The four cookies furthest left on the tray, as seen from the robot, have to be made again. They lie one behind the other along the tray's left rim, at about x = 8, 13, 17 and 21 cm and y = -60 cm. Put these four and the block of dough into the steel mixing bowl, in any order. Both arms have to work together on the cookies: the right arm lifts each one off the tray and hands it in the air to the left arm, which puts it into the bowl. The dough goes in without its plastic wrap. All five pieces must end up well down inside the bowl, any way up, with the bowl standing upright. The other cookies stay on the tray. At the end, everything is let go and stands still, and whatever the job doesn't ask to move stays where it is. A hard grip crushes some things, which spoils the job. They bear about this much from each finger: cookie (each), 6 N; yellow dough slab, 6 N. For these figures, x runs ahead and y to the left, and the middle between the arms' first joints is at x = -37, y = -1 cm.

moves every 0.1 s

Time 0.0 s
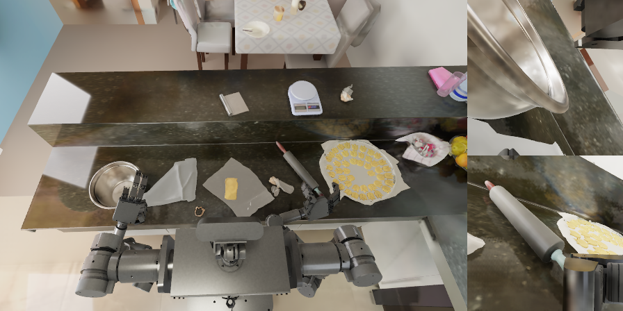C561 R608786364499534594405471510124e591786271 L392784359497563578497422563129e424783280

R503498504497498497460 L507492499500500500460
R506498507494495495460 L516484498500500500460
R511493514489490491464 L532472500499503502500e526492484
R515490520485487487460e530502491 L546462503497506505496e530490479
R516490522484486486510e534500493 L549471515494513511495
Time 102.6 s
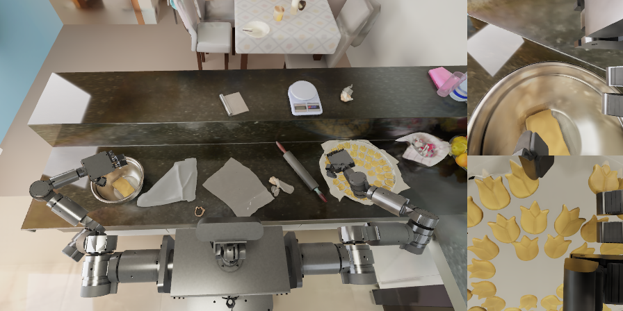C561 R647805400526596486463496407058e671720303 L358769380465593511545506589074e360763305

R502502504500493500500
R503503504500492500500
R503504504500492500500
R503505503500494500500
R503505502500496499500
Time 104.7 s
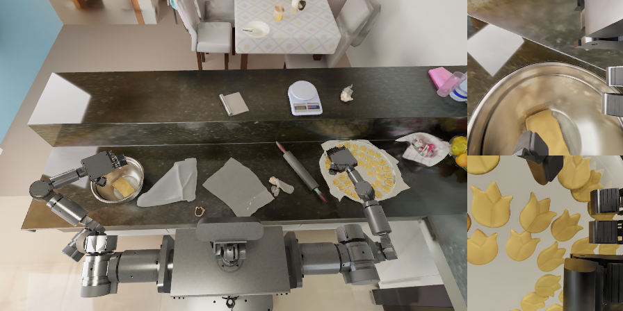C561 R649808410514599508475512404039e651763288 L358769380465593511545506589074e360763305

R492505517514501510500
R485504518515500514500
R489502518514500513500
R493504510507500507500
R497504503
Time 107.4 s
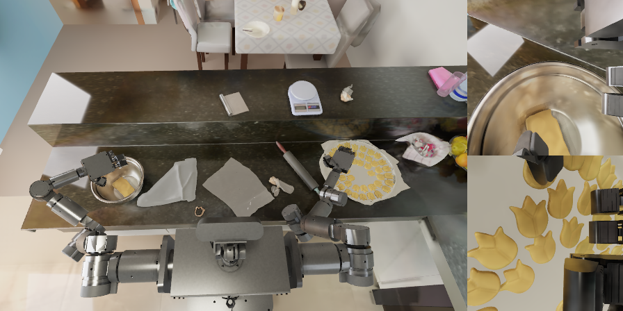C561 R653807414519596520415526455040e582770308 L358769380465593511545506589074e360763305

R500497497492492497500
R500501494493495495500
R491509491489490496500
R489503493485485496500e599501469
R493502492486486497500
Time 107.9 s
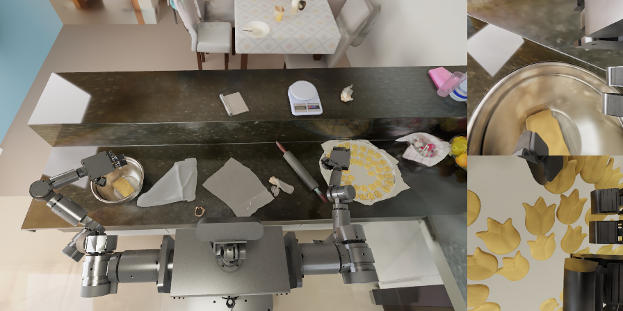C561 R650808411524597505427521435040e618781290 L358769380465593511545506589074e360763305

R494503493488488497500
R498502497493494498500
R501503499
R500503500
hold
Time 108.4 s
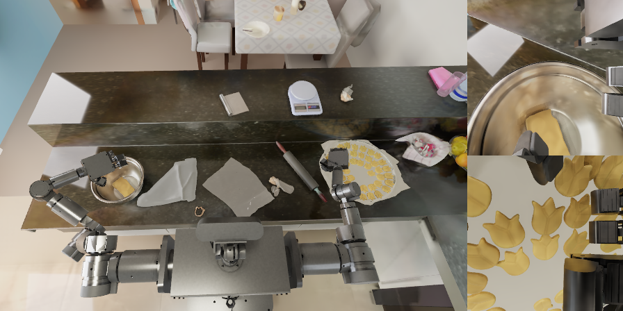C561 R649809410526596499433517427040e632777290 L358769380465593511545506589074e360763305

hold
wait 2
R500500503500502501505
R500501506499504501505
R500503504
R500504501
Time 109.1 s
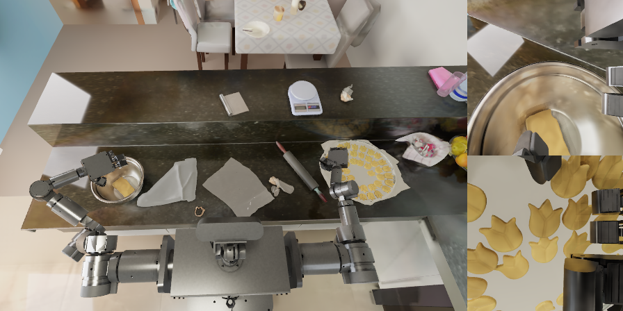C561 R649810411526597497431516430043e630777292 L358769380465593511545506589074e360763305

R500502500
hold
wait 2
R500502500
R500504500
R500504500
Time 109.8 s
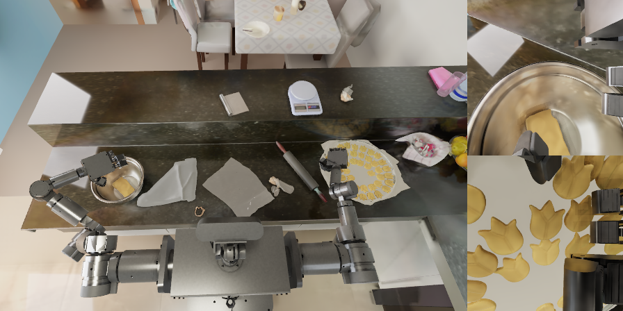C561 R649812411526597497431516430043e629778292 L358769380465593511545506589074e360763305

R500504499
R500504500
R500504500
hold
hold
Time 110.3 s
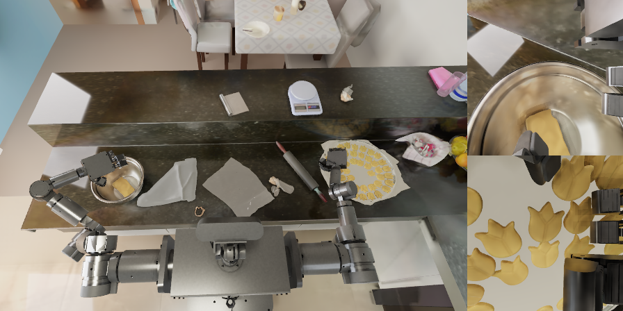C561 R649812412526597498431517429043e628778292 L358769380465593511545506589074e360763305

hold
hold
R500502499498500501492
R499504499497500502493
R500503499
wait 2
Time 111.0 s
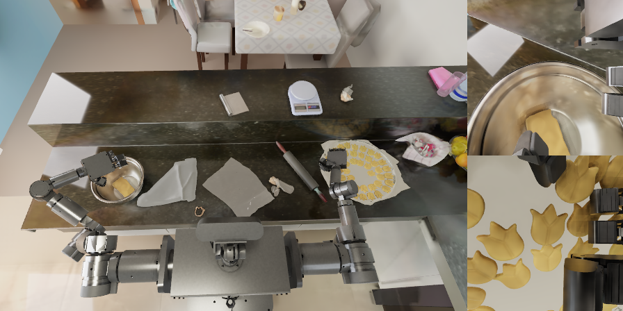C561 R649813411524597496431514429035e629777292 L358769380465593511545506589074e360763305

hold
R500500500500500501493
R501500500500500500493
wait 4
R500499500
R500497500
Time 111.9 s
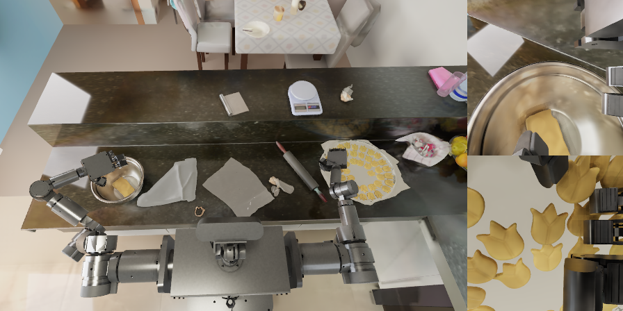C561 R649813411523597495431513429030e630777292 L358769380465593511545506589074e360763305

R500496500
R500496500
R500495500
R499495500
R499494501
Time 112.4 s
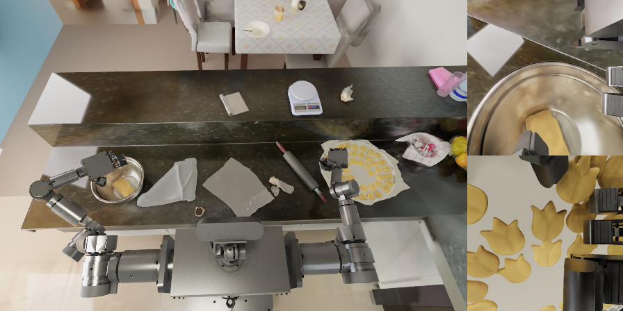C561 R649812411524597495430513429030e631777292 L358769380465593511545506589074e360763305

R500492501
R500490500e512494501
R500490500e513493501
R501494500
hold
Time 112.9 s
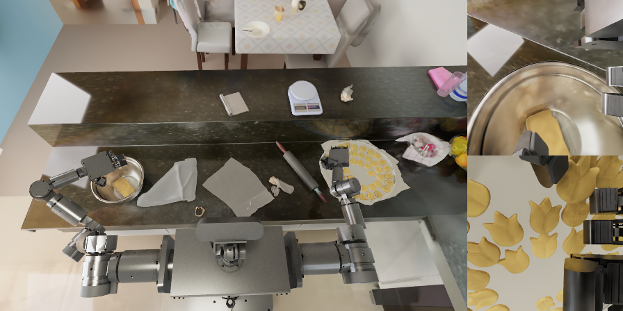C561 R650808411524597495431513429030e635775293 L358769380465593511545506589074e360763305

hold
hold
R495496501501499502500 L510498500501502500460
R491493501502498503500 L521497501502503499460
R481486502504495505500 L537495502504505498494
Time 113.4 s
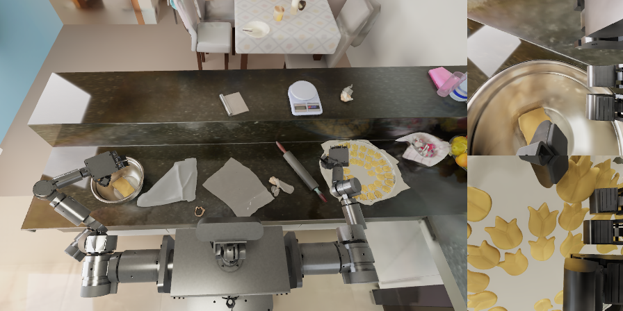C561 R646805411521598498432513428030e636774292 L365768380466593514548504588027e364765305

R472480503506493507500 L550493503505507497490
R461474504508491509500 L554492503506507496500
R453470504509489512500e518491496 L554492503506507497500
R449469503509488513500e520488499 L555492503505507497500
R449470502508489511500 L555492504506507497500
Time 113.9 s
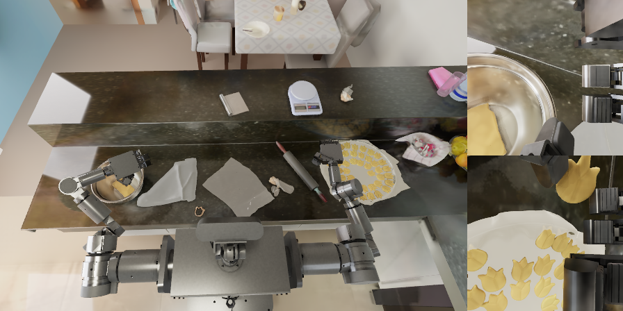C561 R623790412499599515444511418030e642771290 L394765382473592528559493580022e378771308

R446472501507489513500 L555492504506508496500
R444474500506489514500e504497506 L555492503505508496500
R443476499505490515500e503497508 L554492503505507497500
R444478499505490513500 L554492503506507497500
R443480498504490514500 L554492503506507496500
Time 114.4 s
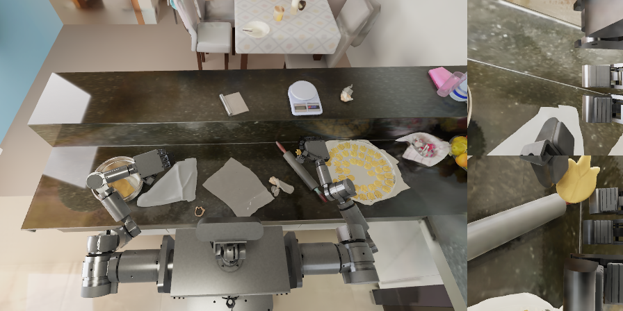C561 R591778411468593520460506409030e640772293 L423760385484590541569480569022e395774309

R441482496503490515500 L554492503505507496500
R440484495502490515500e486505512 L554492503505507497500
R439485495502490515500e485505513 L555491503505507497500
R440488495501491513500 L555492503505507497500
R440489494500491514500 L554492503506507497500
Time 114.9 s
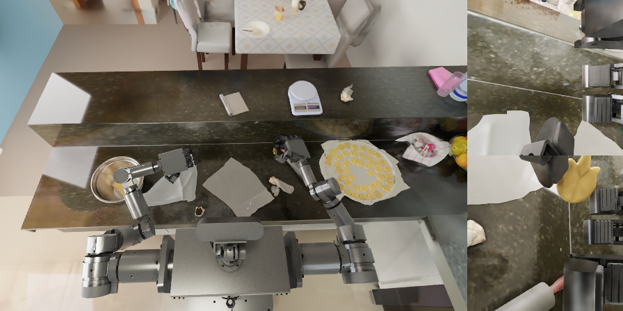C561 R558770407440579513477499403030e628777298 L453756388495585553576470557022e410773310

R439489493500490515500 L554492502505507496500
R439490492500490515500 L554492502505507496500
R439490492499491515500 L555491503505507497500
R439490493499491515500 L555491502505507497500
R444490494500491514500e463503505 L553491502505507497500
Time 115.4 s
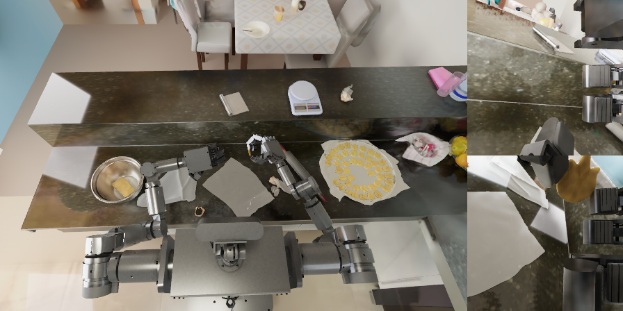C561 R525765402419559499496492400030e608782300 L483752391507579561581459542022e424768311

R448492494500492512500e465501504 L552492502505507497500
R460494495500494509500 L544493502504506497500
R468494496500495507500 L536494502503505498500
R479496498500497505500 L524496501502503499500
R488497499500499503500 L513497500501502499500
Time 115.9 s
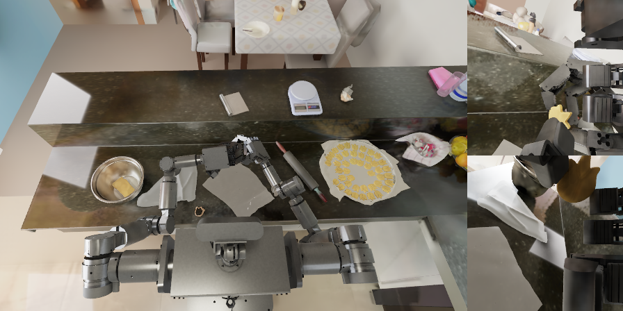C561 R507761399412547490507492401030e594781300 L502749393516574565583454532023e431762313

R495499500 L506499500
R499500500 L502499500
hold
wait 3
L501503504
L502506508
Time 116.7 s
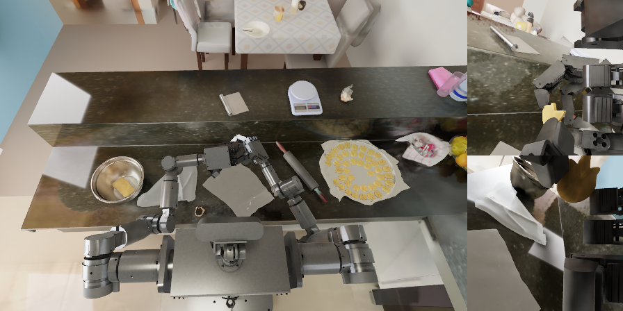C561 R506761399412546490507493401030e592781300 L503750394517574565583454531023e432761314

L503507511
L503508513
L503508514
L504508514
L503506510
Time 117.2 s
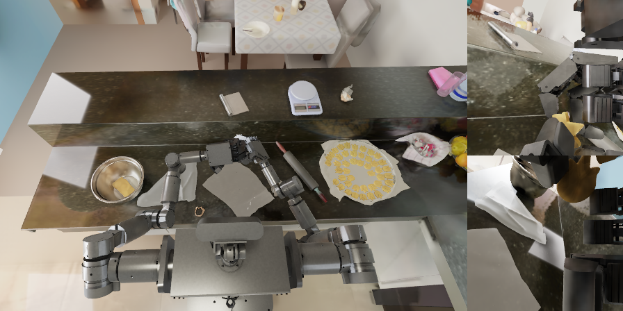C561 R507761400412546491507493400030e593781300 L505754400517574565583453531023e432757318

L501504506
L501502503
hold
hold
hold
L500502502
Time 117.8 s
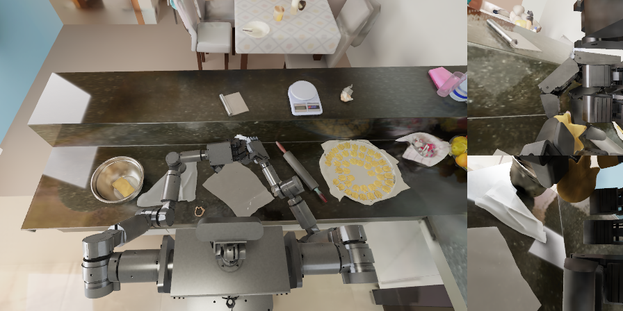C561 R507762400412547491506492400030e593781300 L506755401518574565583453531023e431756320

L500505504
L500503503
R499499499
R499498499
R499498499
R499499499
R499499499
R499499499
R499499499
R499498499
R499498499
R499499499
R498499499
R498499499
R499499499
R499499498
R499498499
R499498499 L499502502501499498500
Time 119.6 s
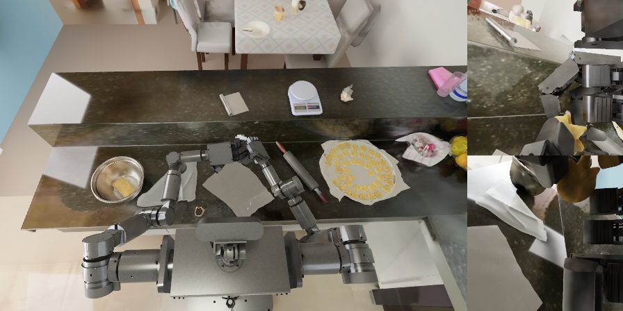C561 R507763400412547491506492401030e593781300 L506755402519574565583453530023e431756320

R499499499 L499504503502499495500
L500505504501500494500
R499499499 L500505504501500494500
R499498499 L499503502501499496500
R498498499 L499501501
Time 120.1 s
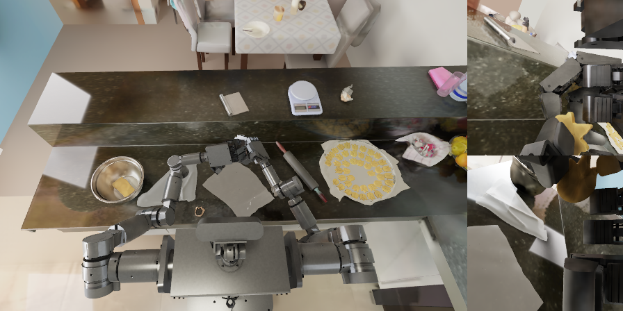C561 R507763400412547491506491401030e593781300 L507757402525570567578445528023e432756320

R499498499 L499500502
R499498499 L499500502
R499499499 L499501502
R499499499 L499501502
R499499499 L499500502
R499499499 L499500502
R499498499 L499500502
R499498499 L499500502
R499499499
R499499499 L499500502
R498499498 L499501502
R498499499 L499502502500500501483
L498501503500500501483
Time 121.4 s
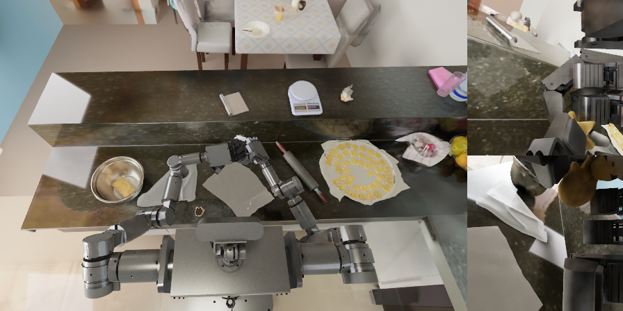C561 R507762400412547491506492401030e593781300 L506758403524570567578445529004e431756320

R499498499 L498501502500499500507
L500500500500499500506
hold
hold
hold
R500500500500500500513
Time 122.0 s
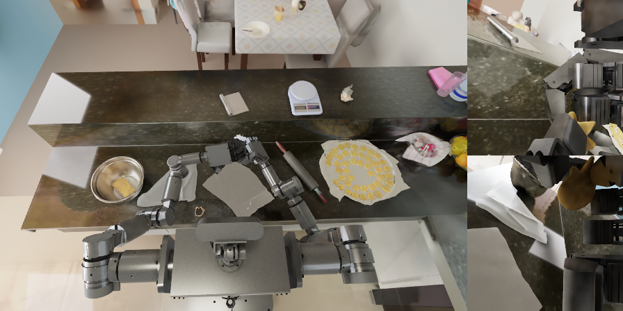C561 R507762399412546491507492401033e593781300 L506757403524570567578445530004e431757319

R501500500500500500513
R511500502500500500505 L490499498
R521500503 L479498496
R541503506500504494500 L461499493497496502500
R558506508500507489500 L446499490494493503505
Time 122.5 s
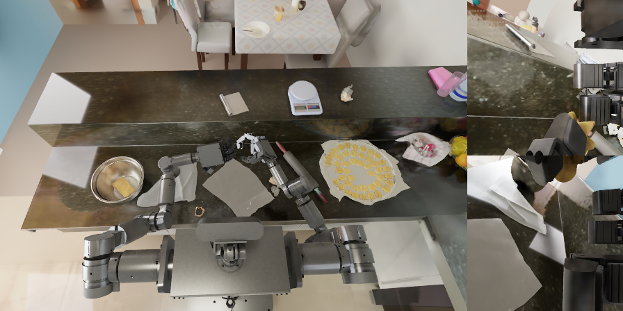C561 R519762401414550493503492400041e604781301 L493756401519573565578448535005e427762316

R564509509501508486500 L441501490494492504505
R566511508501509484500 L440501490493491504500
R567512508501511483500 L439502490493490505500
R566512508501511483500 L439503490493490505500
R566512507500511483500e548479496 L440502491493489505500
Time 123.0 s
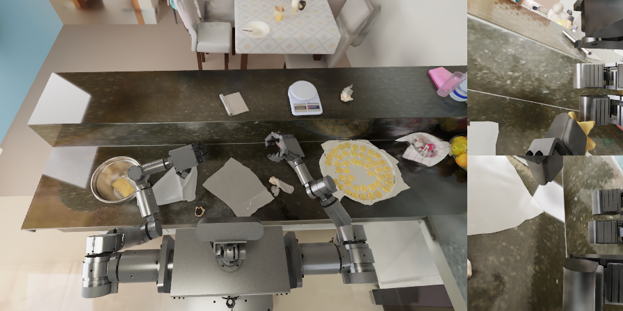C561 R555767407433573510482497402041e631775300 L460757395502583556573461556005e415772309

R567512507500511482500e545477495 L440502490493489505500
R568513506501511481500 L439502490492490505500
R566513504501511483500 L439503491492490506500
R566514501501510483500 L439502491492489506500e474500504
R566514499501509483500e528481482 L439502491492489505500e474498505
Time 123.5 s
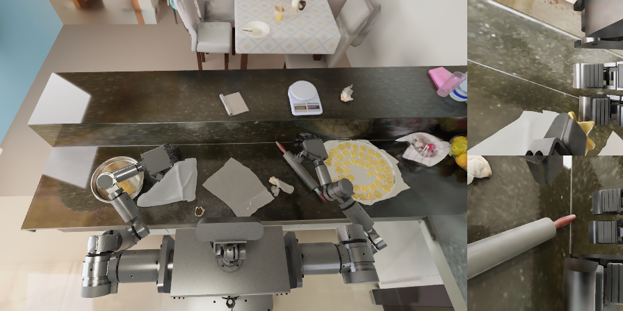C561 R591774410463590523463508407041e649766294 L426758388485590540562477575005e400774309

R566516496501507484500e525482478 L439502491493489505500
R566517493501506485500 L439503490492490506500
R563519487501505487500 L439503491492490505500
R562521482501503488500 L439503491492490505500
R559525476500501489500e493506459 L440505491492490505500
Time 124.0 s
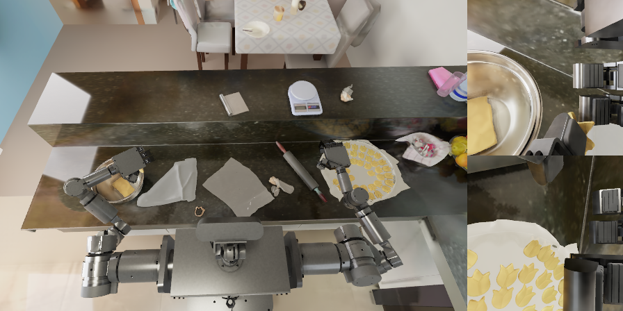C561 R626783405489595528459521411041e653763278 L393760382470593520547495588005e382771309

R558525473500499490500e472522461 L440506492493490505500
R556528473500499490500 L441509492494492504500
R548530474500499495500 L441511492494493504500
R530533483500499497500e442532514 L453515495496496502500
R515532493501500499500e456522521 L464519498
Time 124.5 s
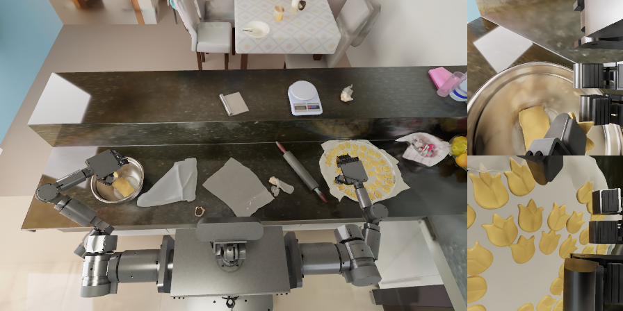C561 R651801394501596528464526411041e632777270 L364765378463593509536505593005e367767306

R503525498 L478515499
R501514500 L488509499e488500488
R500506501 L495504499e491501490
L499502499
hold
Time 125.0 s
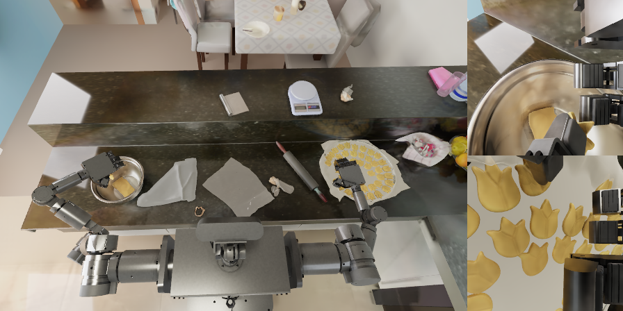C561 R651807393500596528463526411041e626780274 L359769378463593508536506593005e364767301

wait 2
R501501500 L500511499
R501502500 L500521499
R500502501 L501533499
R501503501 L501542499
R501503501 L502545497
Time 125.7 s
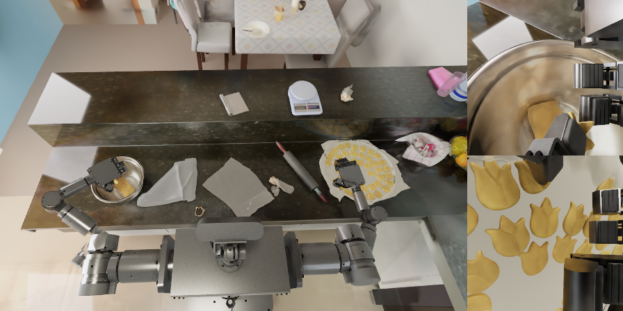C561 R651808394501596528464526411041e626780274 L359784378463592509536506593005e368773296

R500503500 L502545497e508513479
R500503500500499499500 L501540498e506510482
R501503501 L501535498
R501503501 L501524499
R501503501 L501514499
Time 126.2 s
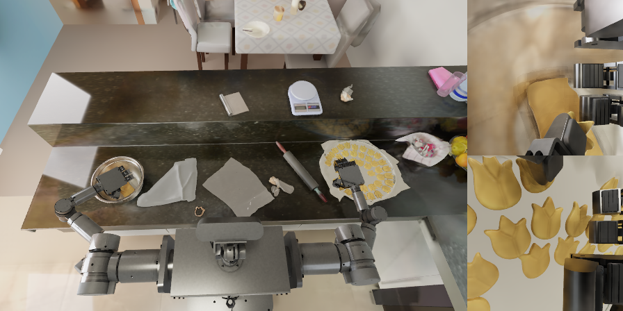C561 R651809394501596528464526410041e626780275 L359802377463593508536506593005e371777290

R500501500 L500507499
L500502500
hold
hold
hold
R501504500 L500500499500499500521
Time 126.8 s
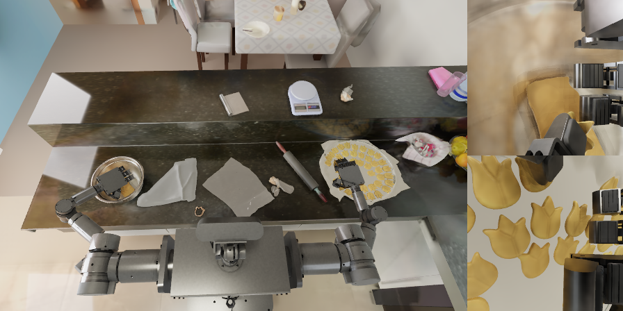C561 R652810394501596528465527410041e626780276 L359803377463593508536506593010e372777290

R501508500501501501500 L500500500500499500521
R500507500 L501496500500500500507
R499504500 L501492500
R500502503500506500500 L500491500
R501501506500513499500 L500490500
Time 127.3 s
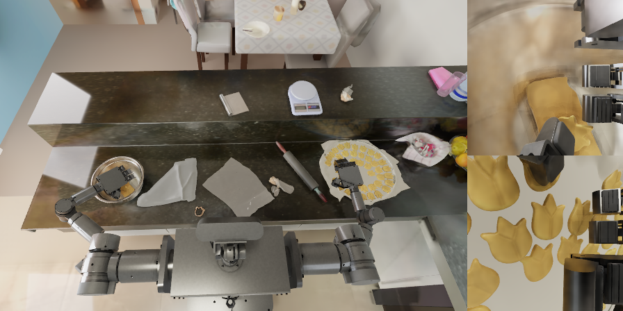C561 R652811396503596529458528414040e620781277 L360801377464593507535507593022e371777290

R501501506500516499500 L500490500
R500501506500516500500 L500490500
R500501508500519500500 L500490500
R500500509500523500500 L501490500
R499501509500524501500 L501490500
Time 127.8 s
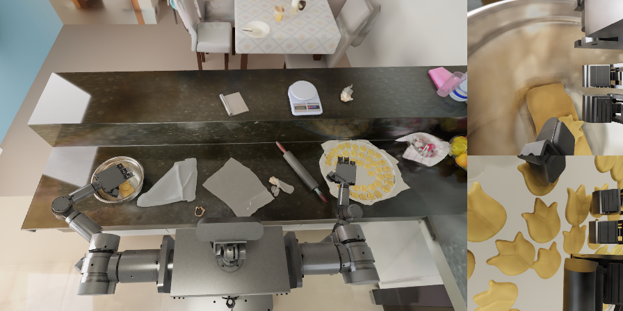C561 R653811399515595526429529435038e599782283 L360795377464593507535507593022e370776291

R498501509500524501500 L500490500
R496501510501524502500 L500490500e493497498
R492501511502524503500 L500490500e493497498
R493498512503524503500 L500489500
R493496514503524503500 L501490500
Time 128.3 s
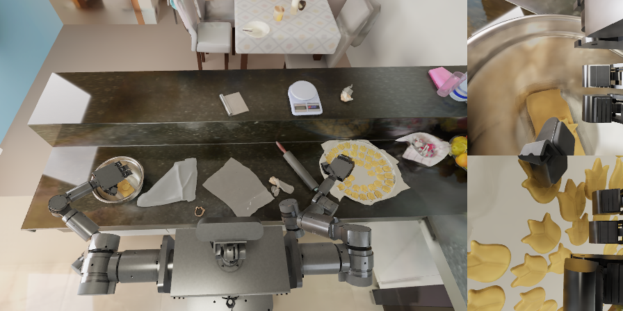C561 R652812403527595515409530473036e569761314 L360790377464593507535507593022e368775291

R494496512503520502500 L500491500
R497495510503515502500 L500490500
R499499506502513501500 L500490500
R499499505501513500500 L500490500
R499498502501508501500 L501490500
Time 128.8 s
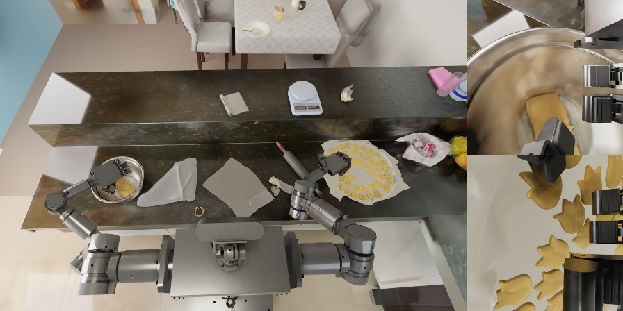C561 R650811407528595510404529499039e573749328 L360785377464593507535507593022e366773293

R501495500 L501490500
R501492498 L500490500e492496499
R500489497 L500490500e492496498
R497492494494491502500 L500489500
R495496491487482503500 L500490500
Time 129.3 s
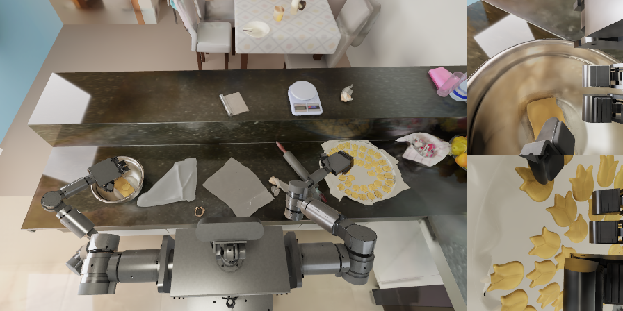C561 R650807405525597507404526489041e569750324 L360779377464593507535507593022e364772293

R493498487484478503500 L500490500
R492498486483477503500 L501490500
R495498483481478501500 L501490500
R483500483480474504500e606587416 L500490500
R468507482477468508500e625560430 L500490500
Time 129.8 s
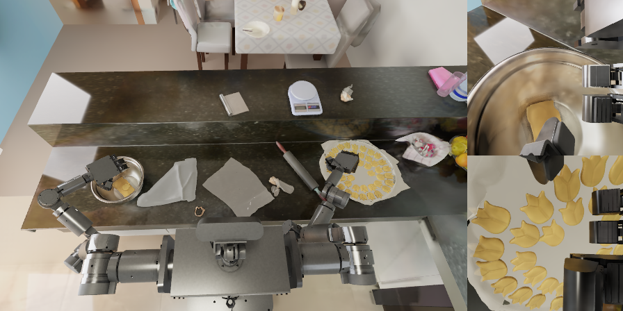C561 R653803400522597491414515452041e586776299 L361774377464593507535507593022e362770295

R464511483476466508500e625524454 L501490500
R485506485484479504500e608494477 L501490500e493495499
R499499493492490501500 L500491500e492495499
R503498496496495498500 L500494500
R505499497499498497500
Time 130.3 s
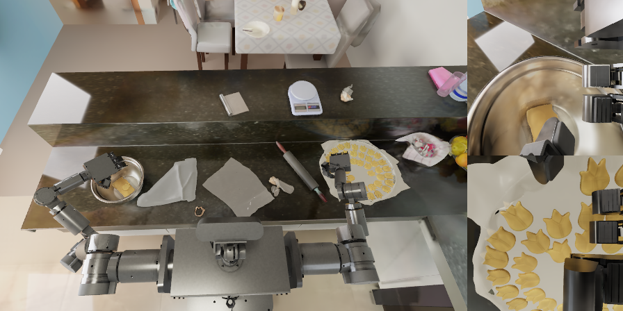C561 R646804395522595477431499428041e634776288 L361769377463593508535506594022e360768295

hold
hold
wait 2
R503502503506504502500
R506504506513508503500
R508505507518511504500
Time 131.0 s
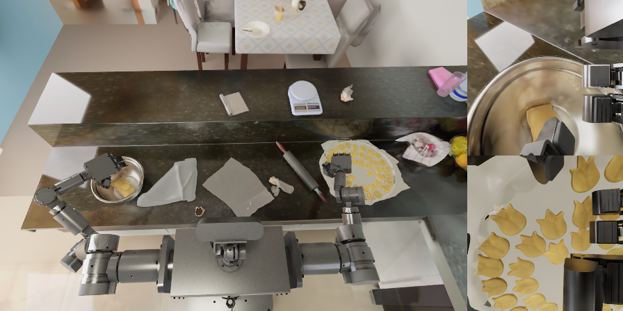C561 R648805397517598490425506434041e626779285 L361769377463593508535506594022e360768295

R510507508521513504500e450516487
R509510508520512504500e440511496
R510511507518511502500
R504512503510506502500
R497509501
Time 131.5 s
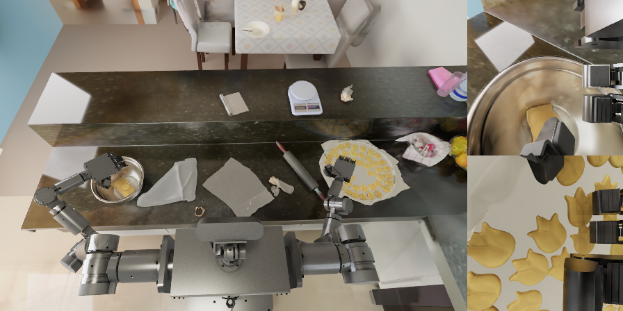C561 R651811400511598515414517451041e597784284 L361769377463593508535506593022e360768295

R500505500
hold
hold
hold
R499502501501501500500
R499505502502501501500
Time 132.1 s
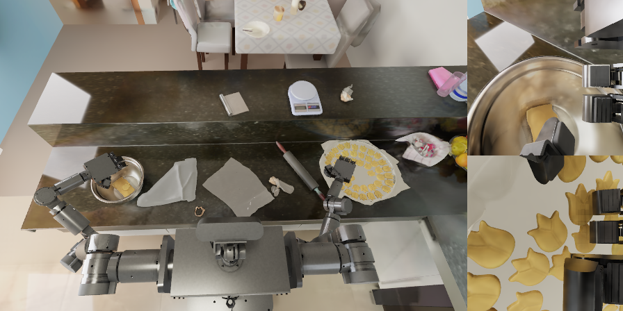C561 R652812400511598516414517452041e592782286 L361769377463593508535506593022e360768295

R498503503501502501500
R499500502500505500500
R497500503500507500500
R495500504500508500500
R494500504500508500500
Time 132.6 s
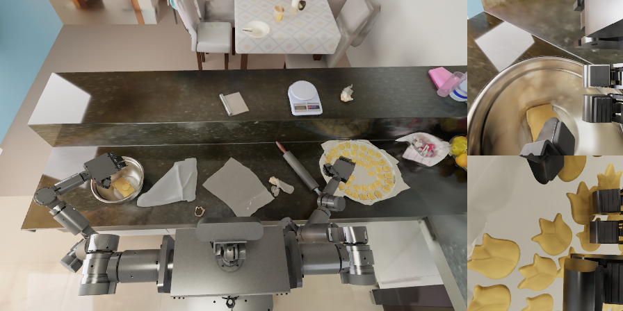C561 R651813401513598514409518462041e573772300 L361769377463593508535506593022e360768295

R491498506501508501500
R492495509503508502500
R493496508502508501500
R495496506502507501500
R496498505502506502500
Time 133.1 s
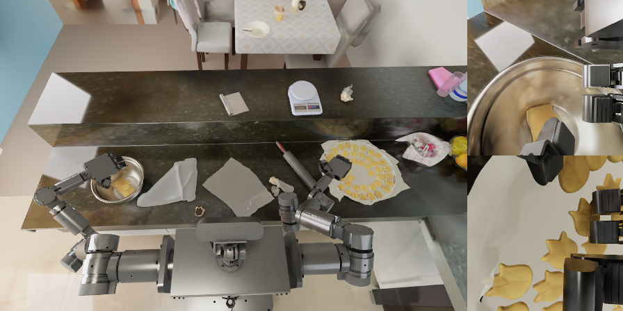C561 R647813403515598512405517475041e563754317 L361769377463593508535506593022e360768295

R497500503501504501500
R498499503501503501500
R500496501
R501493500501499500500
R503493504501492498500
